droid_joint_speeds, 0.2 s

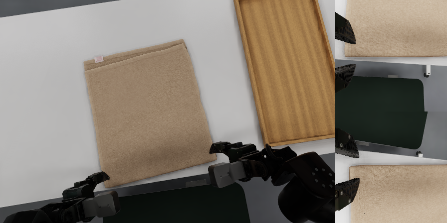R joints -3 -57 43 -137 21 45 52, 284 -131 30, 16 39 -91, 97 9 21, 40. L joints 10 69 -34 -145 -5 51 -33, 254 176 29, 22 -36 -91, -97 -8 -21, 39. Camera 229 12 996, 22 -3 -98, -14 -99 0

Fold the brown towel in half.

[-0.03, 0.07, 0.06, 0.09, 0.05, -0.03, -0.01, 0.59, -0.05, -0.11, -0.11, 0.07, -0.10, 0.04, 0.00, 0.59]
